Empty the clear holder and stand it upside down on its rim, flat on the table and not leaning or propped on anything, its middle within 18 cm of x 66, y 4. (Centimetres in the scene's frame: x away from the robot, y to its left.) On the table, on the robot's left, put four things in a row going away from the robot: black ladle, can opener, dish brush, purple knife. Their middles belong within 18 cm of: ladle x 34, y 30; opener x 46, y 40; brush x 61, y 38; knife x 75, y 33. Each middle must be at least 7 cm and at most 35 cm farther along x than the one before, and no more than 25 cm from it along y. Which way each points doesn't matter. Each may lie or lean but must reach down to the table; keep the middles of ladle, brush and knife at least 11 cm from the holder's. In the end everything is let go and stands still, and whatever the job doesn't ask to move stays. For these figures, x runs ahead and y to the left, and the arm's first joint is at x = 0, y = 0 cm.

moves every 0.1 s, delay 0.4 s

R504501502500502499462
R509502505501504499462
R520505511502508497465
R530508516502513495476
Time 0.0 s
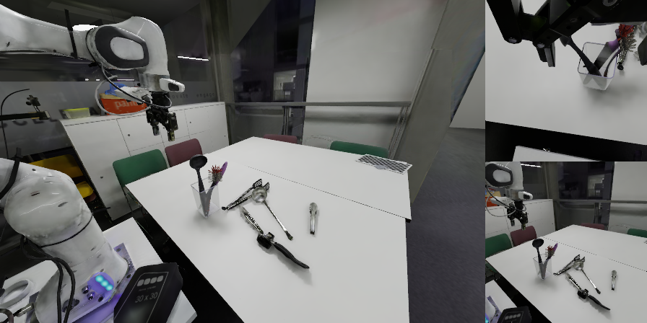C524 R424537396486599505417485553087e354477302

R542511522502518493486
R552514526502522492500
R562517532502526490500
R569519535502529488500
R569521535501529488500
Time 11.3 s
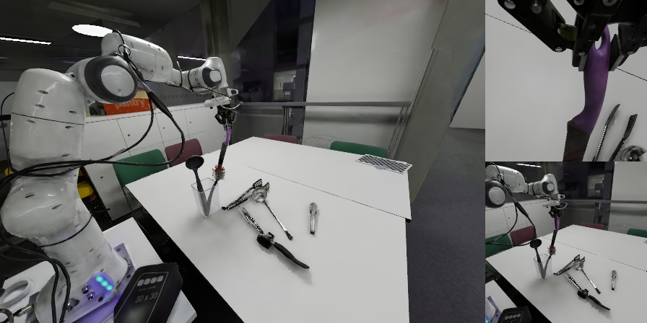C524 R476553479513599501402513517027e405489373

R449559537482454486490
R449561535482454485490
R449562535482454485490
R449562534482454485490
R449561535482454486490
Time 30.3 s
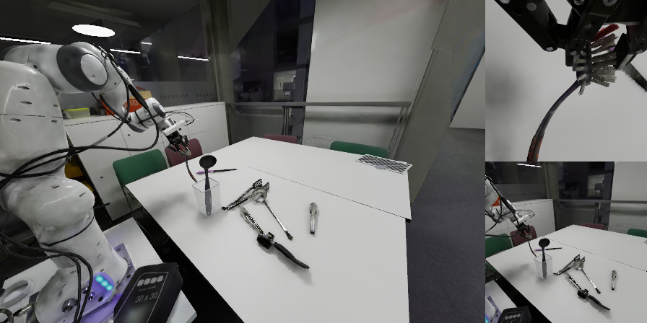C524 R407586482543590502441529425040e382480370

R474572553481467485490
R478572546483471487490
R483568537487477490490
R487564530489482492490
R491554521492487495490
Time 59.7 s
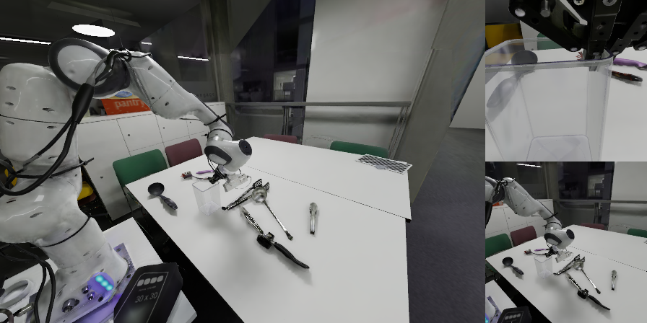C524 R453609433446570546432495427004e412483357

R497457494
R497465493
R497473492
R497484492
R496492492
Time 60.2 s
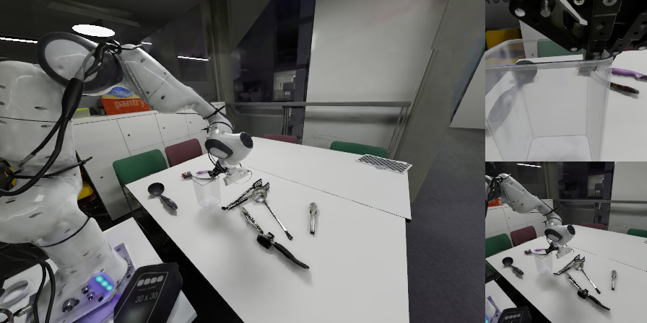C524 R454600435445569547432495427004e410481355

R496497492
R496498492
R496498492
R496498493
R496498494
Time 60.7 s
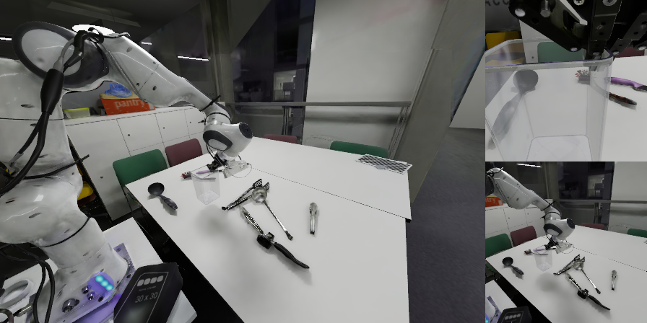C524 R454592435445569547432496427004e406478352

R496497495
R496498497
R497499498
R498500500
hold
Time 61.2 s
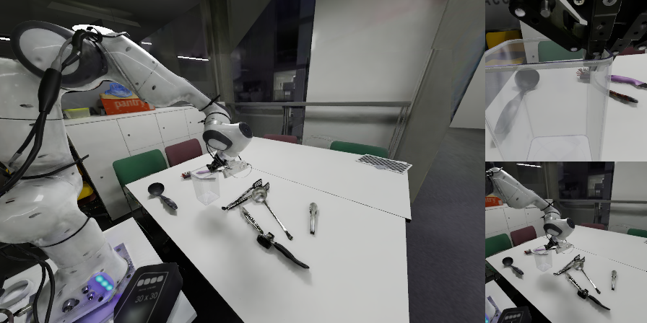C524 R454592434446570546432495427004e406478352

R501502501
R502502501
R503502501
R503502501
R502501501
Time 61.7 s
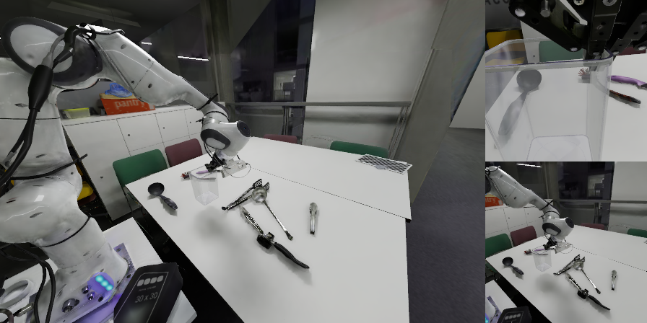C524 R453591433446570546432495427004e404477351

R502501502
R502501502
R502501502
R502501502
R501501501
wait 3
R497502502499498498496
R494503504498497496496
R486506509496492491496
R480507513494489488496
R470510518491484482496
R463511522490481478496
R455512525488478473496
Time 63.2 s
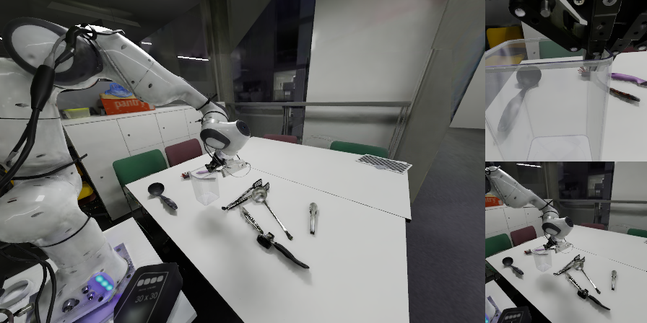C524 R452593433447573543433496426004e403477352

R450513527487475469496
R454514527487474467496
R460515527489473466496
R477516526492474466496
R491518526494474466496
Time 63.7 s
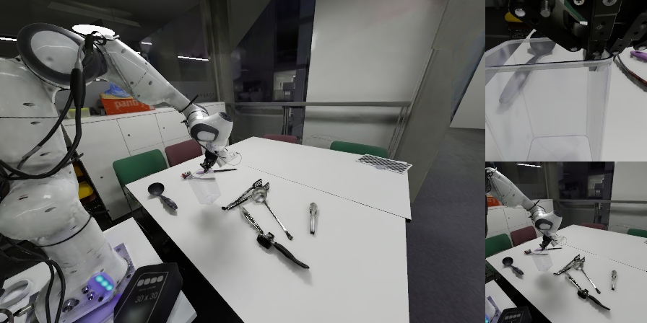C524 R442598443460589522452500412004e398477356

R510521528498474466496
R522524531500474467496
R536526533503474467496
R546526534504474467496
R549528534505475468496
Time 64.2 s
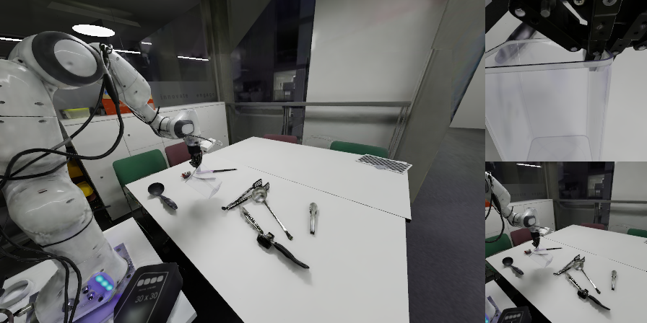C524 R430604457507600502491502400004e390478363

R548529535505476470496
R541534532504480475496
R535537530504483478496
R526540526503487484496
R521541523502490488496
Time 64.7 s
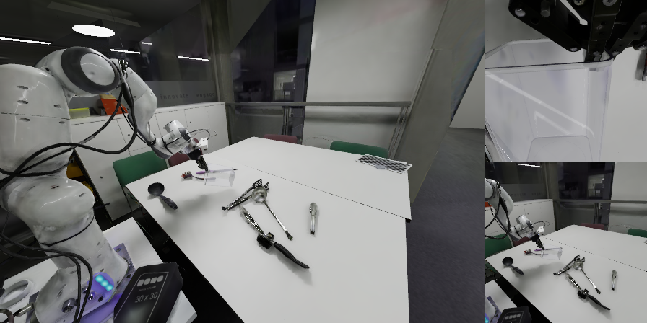C524 R443611467544589515524504403004e391482372

R514538517501494493496
R510535513501497496496
R508527509501498498496
R507520506
R507513505
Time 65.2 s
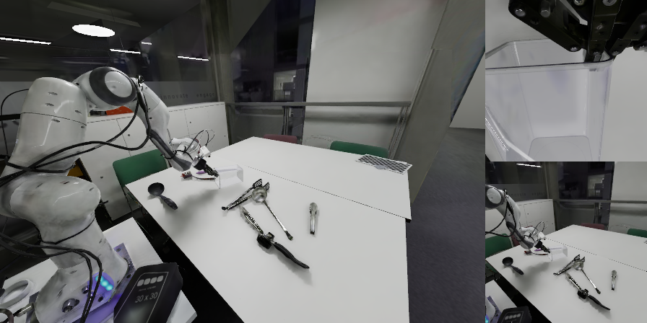C524 R453624474560575528543500410004e391493385

R506508504
R505505503
R505503502
R505503501
R504503501
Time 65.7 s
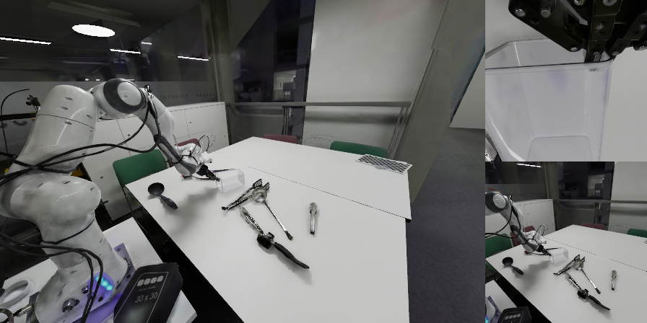C524 R454633476561573529544499410004e392499391

R504503501500500500525
R504503500500500500525
R503502500500500500524
R500503500500500500513
R498504499
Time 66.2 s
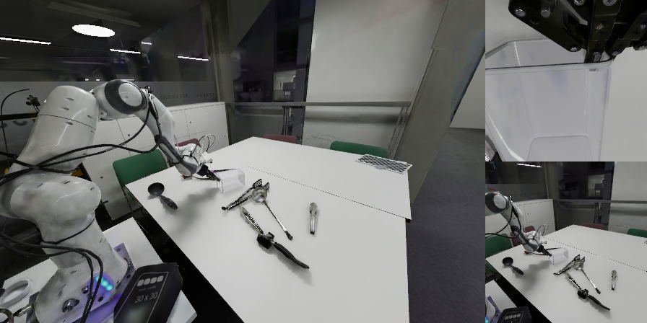C524 R454633477561573530544499410004e392500392

R498503499
R499502499
hold
hold
hold
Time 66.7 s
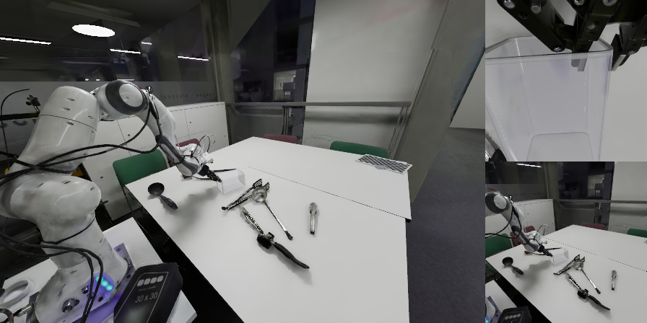C524 R455634477562573530545499410028e392501392

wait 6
R498497499
R496495498
R491488495
R486481493
R482467490499501500500
R480456485497501501500
R481441482495502501526
R483431478492503501526
R486421478490503501523
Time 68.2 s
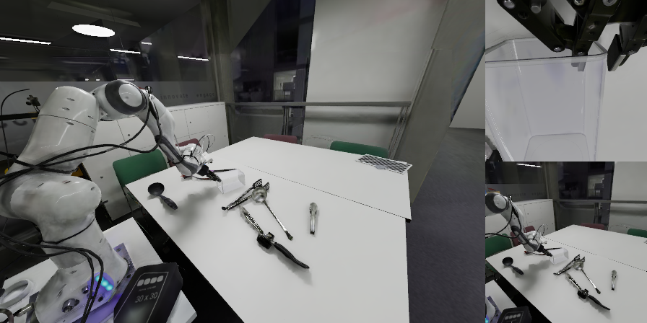C524 R454632478561573531545500411028e391499391

R489415478488503501513
R492415478486503502500
R495419477484503504500
R497440478480504506500
R498458482477504508500
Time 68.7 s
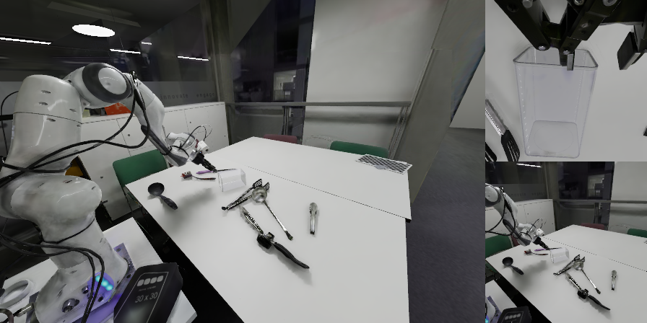C524 R450611479561574527543498410053e388489381

R500489489473505510500
R502513495470506513500
R504543501466507515500
R506566507463508517500
R506580511465508517500
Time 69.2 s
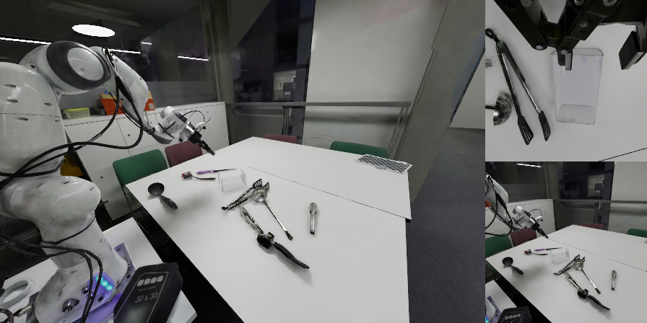C524 R451584475560579509537482409054e386480370

R505586513468507516500
R502579513474506515500
R499568512478505514500
R496550510485504512500
R493536509490502511500
